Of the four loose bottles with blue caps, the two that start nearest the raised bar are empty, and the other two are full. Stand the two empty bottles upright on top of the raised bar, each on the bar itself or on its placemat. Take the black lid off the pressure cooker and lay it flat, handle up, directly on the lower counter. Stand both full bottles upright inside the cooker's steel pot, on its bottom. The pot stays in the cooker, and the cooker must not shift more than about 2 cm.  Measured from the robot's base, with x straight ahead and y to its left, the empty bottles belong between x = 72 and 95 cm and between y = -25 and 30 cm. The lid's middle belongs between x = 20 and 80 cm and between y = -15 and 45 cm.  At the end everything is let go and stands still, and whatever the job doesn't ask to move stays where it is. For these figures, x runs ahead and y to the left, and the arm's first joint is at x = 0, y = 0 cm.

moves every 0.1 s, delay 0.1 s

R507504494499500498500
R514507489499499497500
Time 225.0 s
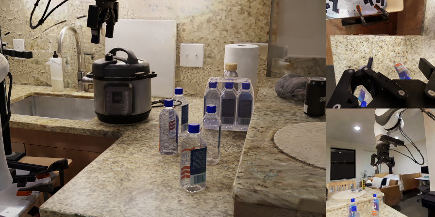C516 R461535531488599510529494596088e350473517

R530516477498498493500
R543523465496497490500
R554530454495497488500
R561533448494496487500
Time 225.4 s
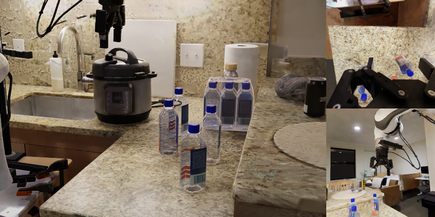C516 R469539526495600508528494596088e353473517

R564535445494496486500
R565535445494495486500
R565535445494495486500
R565535445494495485500
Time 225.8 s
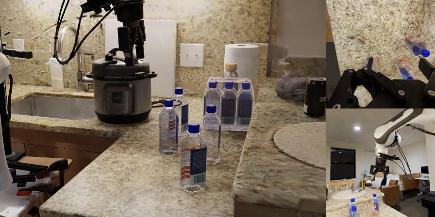C516 R486547513508600503525495597088e360471516

R566536446494495486500
R565537447493495487500
R559540454493496487500
R553541462494496488500
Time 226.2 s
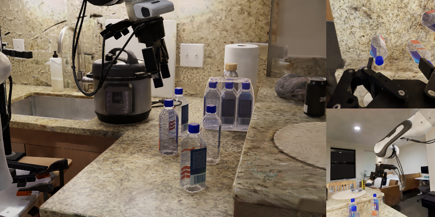C516 R507560496525597498520496598088e375469513

R539536474495496490500
R527530482495496492500
R515517490496497494500
R507507493497498496500
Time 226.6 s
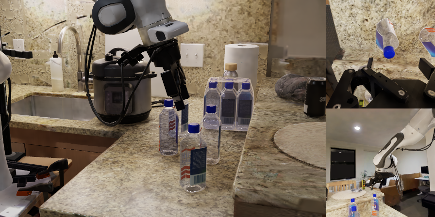C516 R519570489534594496518498598088e387470510

R502500495498498498500
R500497496
R499497496
R499497496
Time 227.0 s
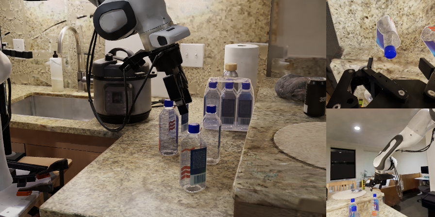C516 R521573488536593495517499599088e389470510

R499497496
R498498496
R498498497
R498499499
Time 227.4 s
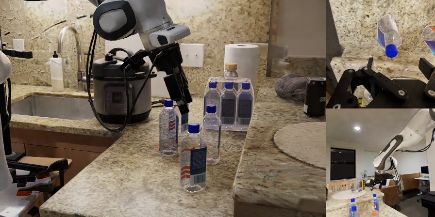C516 R521572487537593494516499599088e389470510

R498499500
R498500501
hold
hold
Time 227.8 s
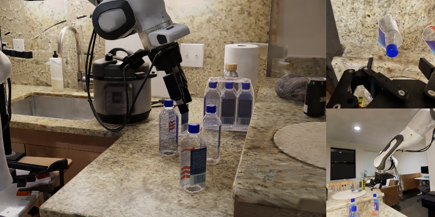C516 R520572487537593494516500599088e388470510

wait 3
R503508500
R506516500
R511527499
R515536499
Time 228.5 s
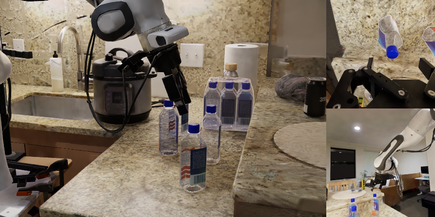C516 R520573487537593494516500599088e389470510

R517537499
R517534499
R514523500
R512513501
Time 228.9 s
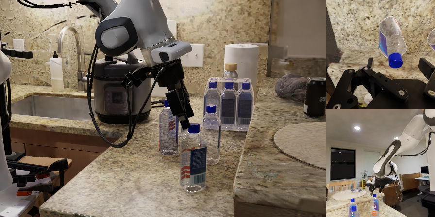C516 R522582486537593494516500599088e395471509

R510505502500500500460
R510501502500500500460
R508501502500500500460
R506502502500500500460
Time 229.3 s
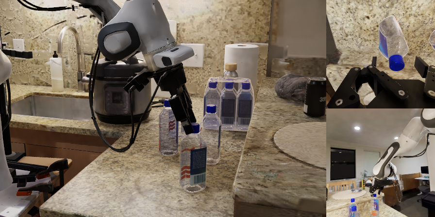C516 R523584486537593494516500599075e397472508

R503503501500500500460
R501502501500501500460
R500500501500501500460
R500499501501501500460
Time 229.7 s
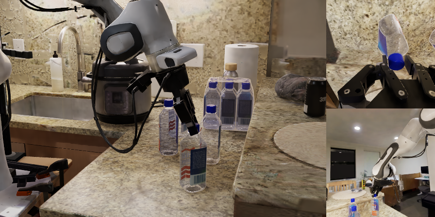C516 R525585486537593494515501599035e399472508

R499499501501501500469
R499499500501501500470
R499492500501501500470
R499484500
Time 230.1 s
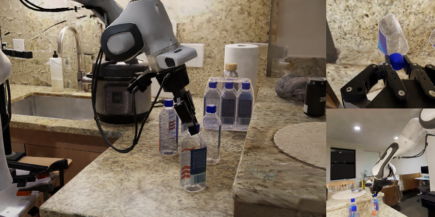C516 R525585486537593494516500599029e399472508

R498477500
R496473501
R494478501
R492485501
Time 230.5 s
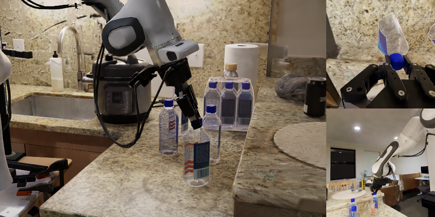C516 R527580486538592494516500599029e398472508

R492492501
R492496500
R492498500
R492497500
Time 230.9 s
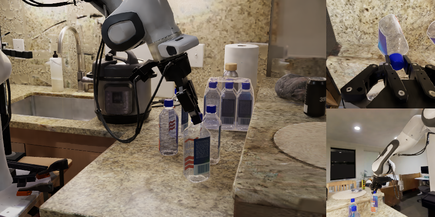C516 R527578486538592494516500599029e396471508

R493497500
R495497500
R496498499
R498500500
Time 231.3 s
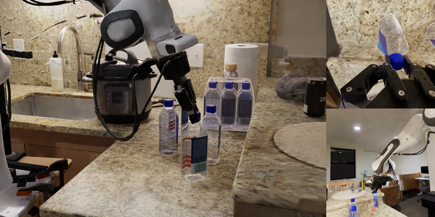C516 R525577486537593494516500599029e395471509

R498501500
R499502501
R499502501
hold
hold
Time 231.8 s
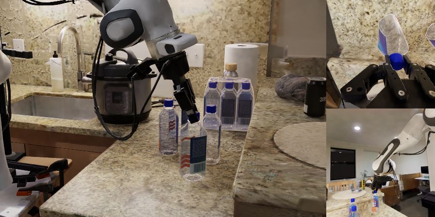C516 R525577486537593494517500599029e395471509

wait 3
R503490499
R505481499
R510461497
R515444495
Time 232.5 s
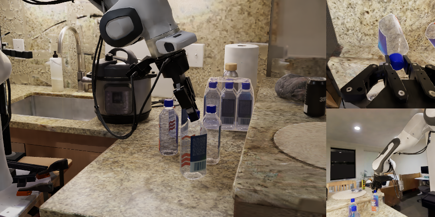C516 R525575486537593494517500599029e394471509

R523429492
R529421490499501501490
R545430484
R558442479
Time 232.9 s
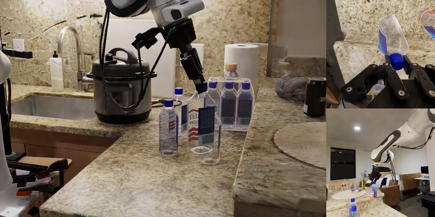C516 R529558486538592494516499599029e390470509

R576468472499503502490
R590490466499503503490
R594507465499503503490
R593516465499503503490
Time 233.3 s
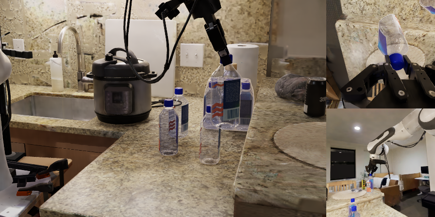C516 R546540481539592495517498599029e402474507

R575524471498503503490
R556529476498502502490
R535530482498502502490
R519528486498502502490
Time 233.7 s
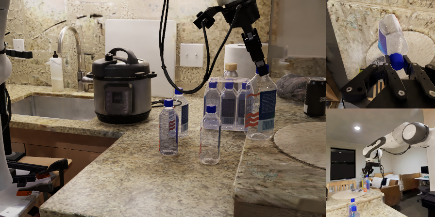C516 R565546476538592495518498598029e421483502

R511524488498502501490
R509521489498502500490
R508516489497502500490
R507513490497502500490
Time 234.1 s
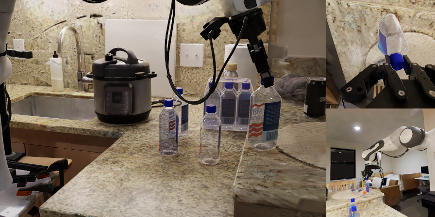C516 R567552475537593495518498598029e425486502

R506510490497502500490
R506508490497502499490
R506508490497502499490
R505508490497502500490
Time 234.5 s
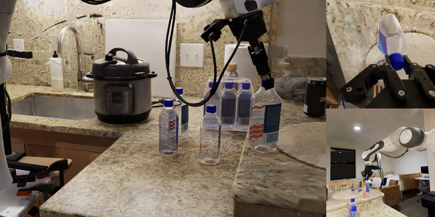C516 R567553475537593495518498598029e426486501

R504508492
R504506494
R503502497
R503499499
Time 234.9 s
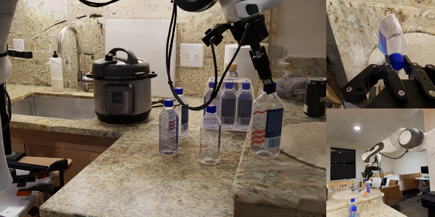C516 R568555472536593492519501598029e427487501

R502499500
R502499500
hold
hold
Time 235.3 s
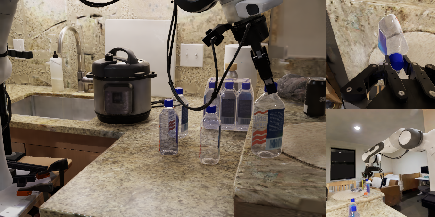C516 R568555472537593492520501598029e427487501

hold
hold
R498500501
R498500501
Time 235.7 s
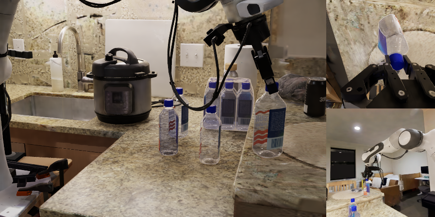C516 R569555472537593492520501598029e427488501

R498500501
R498500501501500500537
R498499501501500500537
R491493502501500500536
R483487504500500500528
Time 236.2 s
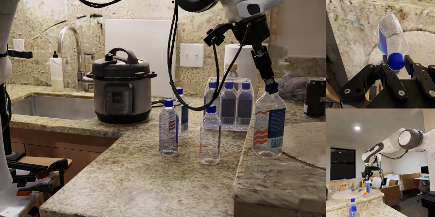C516 R569555472537593492520500598042e427487501

R470480512500499500521
R458476519500499500512
R451488537500496500507
R448503552500493500500
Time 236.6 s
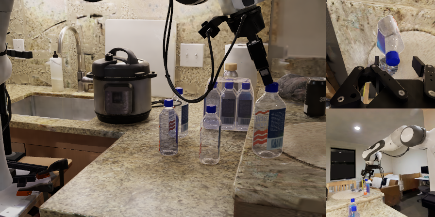C516 R566550474538592492519500598067e424485502

R447519567500491499508
R449530575500489498500
R449534578499489497507
R448535577499489497500
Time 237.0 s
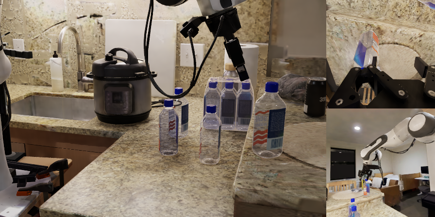C516 R554553494538593497509499600075e412477507

R449534575499490496507
R450534573499490496500
R458537562499491496507
R466540553499491496500
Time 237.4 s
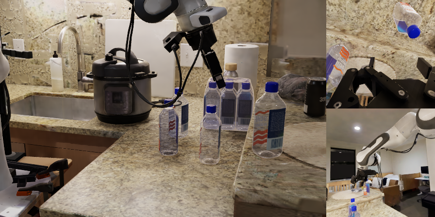C516 R545563517539592501498499600082e405474511

R480536532500493496505
R490531516500494496500
R496520504500496497500
R499511499500497497500
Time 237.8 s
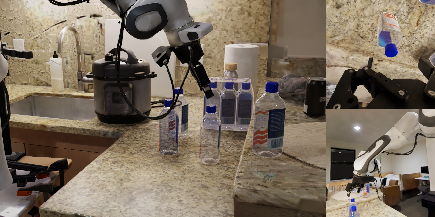C516 R538574531540592505490500599087e403474514

R499505498500498498500
R498502498
R498501498
R498501498
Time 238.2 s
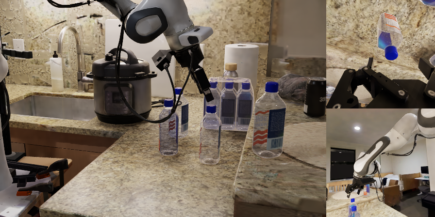C516 R538576531540591505489500599087e404474514

R498501498
R497501498
R497500499
R497499501
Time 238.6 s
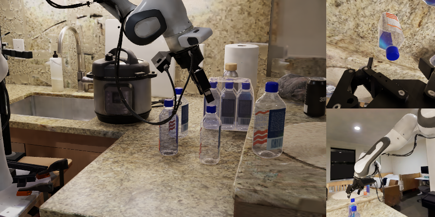C516 R538577531541591505488500599087e404474514

R498498502
R498497501
R498498500
R499499500
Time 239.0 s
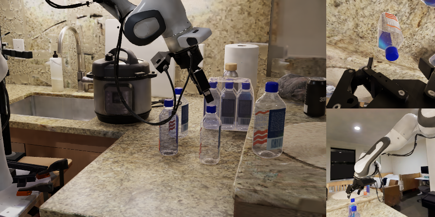C516 R538577531542591506488500599087e404474514

hold
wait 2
R504510500
R508519499
R512526499
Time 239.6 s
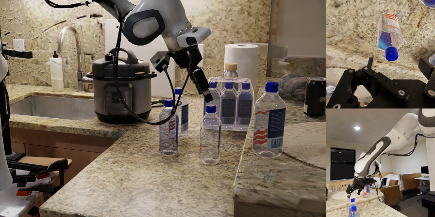C516 R538577531542591505488500599087e404474514

R516531500
R515524500499500499460
R513516501499500499460
R511507500499500499460
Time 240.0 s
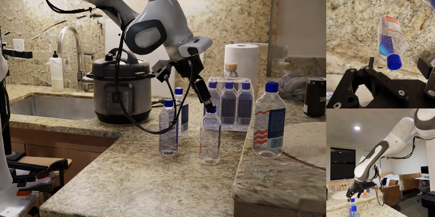C516 R539583531541591506488499599084e407475514

R510503500499500499460
R510501500499500499460
R510502500499500499460
R509502500499500499460
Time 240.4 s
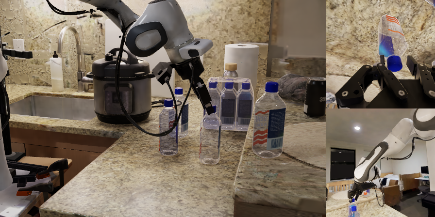C516 R539584531542591506488499599043e409476514

R507503500500500500461
R505502500500501500470
R502502500500501500471
R500495500500501501471
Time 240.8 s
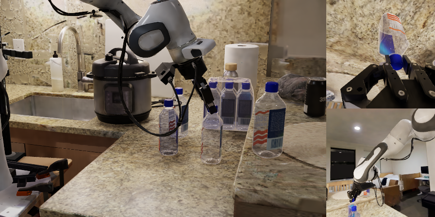C516 R542584531543590505487500599029e410476513

R498487500500500501471
R498480500
R497474500
R494477499
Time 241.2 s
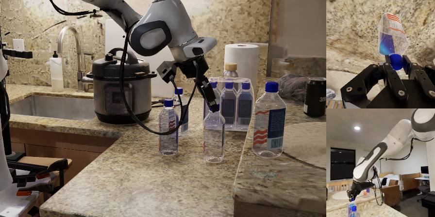C516 R543583531543590505488500599029e410476513

R492482499
R490488499
R490492499
R490493499
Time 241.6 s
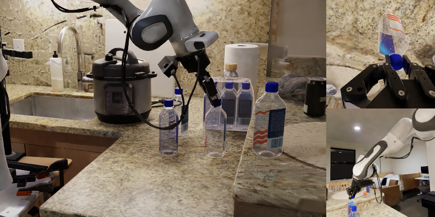C516 R544579531543590505488500599029e409476514

R490493499
R491493499
R493494500
R495497500
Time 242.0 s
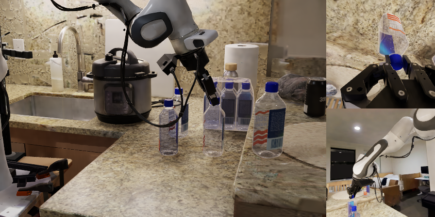C516 R543578531542591505488501599029e408475514

R496501500
R497503500
R498503500
hold
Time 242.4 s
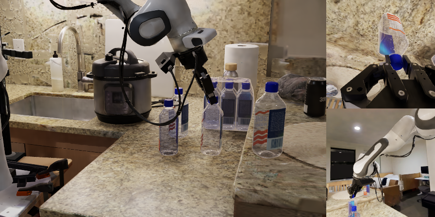C516 R541577531541591505488500599029e407475514

hold
R502499501
R502499501
R502499501
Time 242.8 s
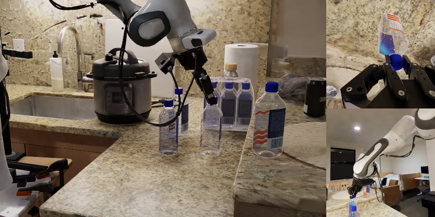C516 R541578531541591505487500599029e407475514

hold
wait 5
R503492500
R505482500
R511461501
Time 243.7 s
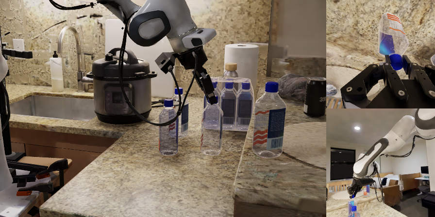C516 R541577531542591505487500599029e406475514

R515444502
R521429503
R527421504
R543430506
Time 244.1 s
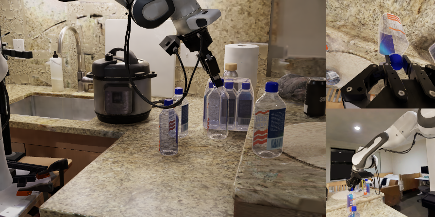C516 R546561531544590505487501599029e405474514

R558442508
R577468510
R592490510500501503490
R597508510499502503490
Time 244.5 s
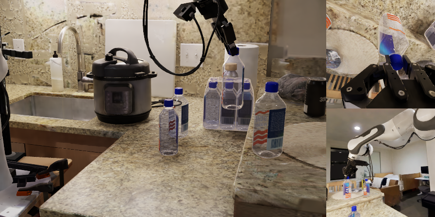C516 R558541534544590507486499599029e411477514

R596516509498502502490
R578524507498503502490
R560524505498503500490
R537523502497504500490
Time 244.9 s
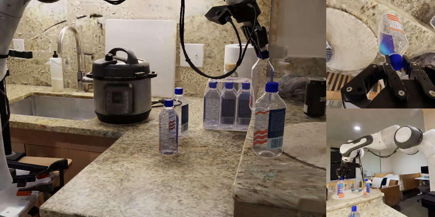C516 R578545536542590508485498599029e432491514

R520524500497504501490
R510523499496504501490
R506522498496504501490
R506516497496504500490
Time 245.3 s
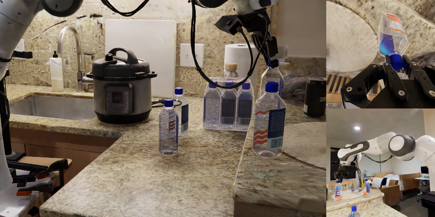C516 R586552537542590509485497599029e439499514

R505512497496504500490
R504509497496504500490
R504507497496503500490
R504507497496503500490
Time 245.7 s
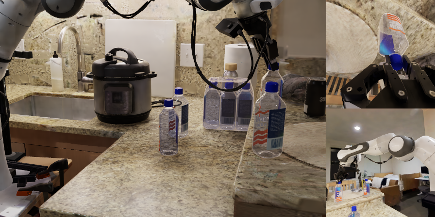C516 R586553537542590509485497599029e440500515

R504507497496503500490
R503506498497503500490
R503504500
R503503499
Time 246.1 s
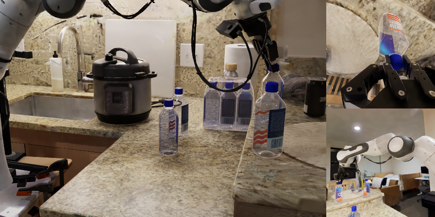C516 R586554537542591506487500599029e440500515

R503503499
R502503498
R501503499
R500502499
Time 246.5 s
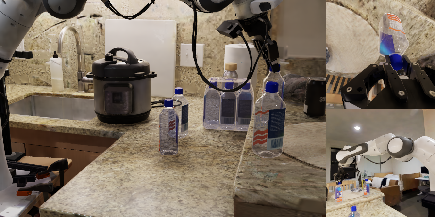C516 R587554537542590505488500599029e441501516

R499502500
R499502500
R499502500
R499502500
R499502500
R498502500
R498502500
R498502500500500501537
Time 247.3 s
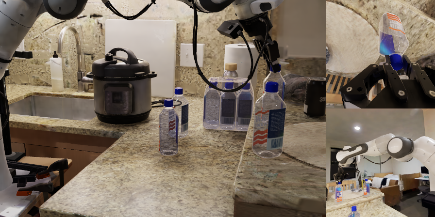C516 R588554537543590505488500599029e441501516

R498502500500500501537
R491495499500500501537
R484484498500500500529
R467469502500501500520
